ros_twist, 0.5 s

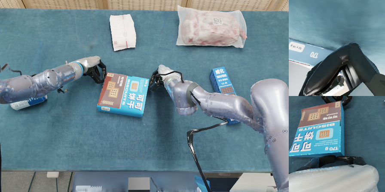R 476 -27 16, -9 69 -72, 96 -13 -25, 0, tips 0 97 104, -16 107 135, -25 76 98, -38 82 79, -53 78 68. L 498 139 14, -24 -64 -73, 97 -8 -25, 0, tips -2 96 105, 17 107 134, 25 80 93, 39 85 77, 54 82 65. Camera 0 2 854, 46 -1 -89, 2 -100 2

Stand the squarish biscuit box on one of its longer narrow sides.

right_twist: {linear: {x: 0.000, y: 0.001, z: -0.001}, angular: {x: 0.00, y: 0.00, z: 0.00}}
right_gripper: {position: 0.000}
right_thumb: {thumb_x: 0.000, thumb_y: 0.000, thumb_z: 0.000}
right_index: {index_x: 0.000, index_y: 0.000, index_z: 0.000}
right_middle: {middle_x: 0.000, middle_y: 0.000, middle_z: 0.000}
right_ring: {ring_x: 0.000, ring_y: 0.000, ring_z: 0.000}
right_little: {little_x: 0.000, little_y: 0.000, little_z: 0.000}
left_twist: {linear: {x: 0.000, y: -0.002, z: -0.001}, angular: {x: 0.00, y: 0.00, z: 0.00}}
left_gripper: {position: 0.000}
left_thumb: {thumb_x: 0.000, thumb_y: 0.000, thumb_z: 0.000}
left_index: {index_x: 0.000, index_y: 0.000, index_z: 0.000}
left_middle: {middle_x: 0.000, middle_y: 0.000, middle_z: 0.000}
left_ring: {ring_x: 0.000, ring_y: 0.000, ring_z: 0.000}
left_little: {little_x: 0.000, little_y: 0.000, little_z: 0.000}
